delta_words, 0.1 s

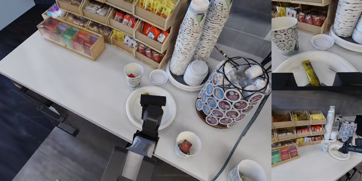R 65 740 383, 10 35 93, 99 0 -11, 20. Camera 769, 0 85 53, 100 0 0

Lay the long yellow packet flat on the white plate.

R left 3 down 10 near 7 tipnear 1 tipleft 1 close 6
